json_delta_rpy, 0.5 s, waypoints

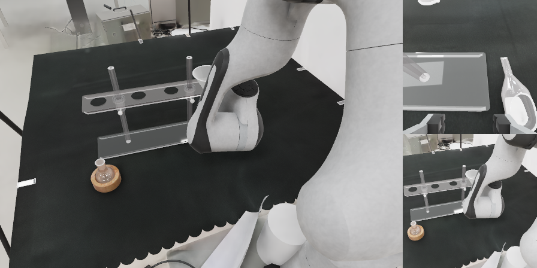R 492 23 53, 45 1 -90, -4 -100 -3, 46. Camera -79 302 657, 66 -26 -71, -34 -94 3

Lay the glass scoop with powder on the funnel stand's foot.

{"arm": {"position": {"x": 4.6, "y": -80.2, "z": 10.6}, "rotation": {"roll": 10.2, "pitch": -5.8, "yaw": 2.7}, "grip": 0.60}}
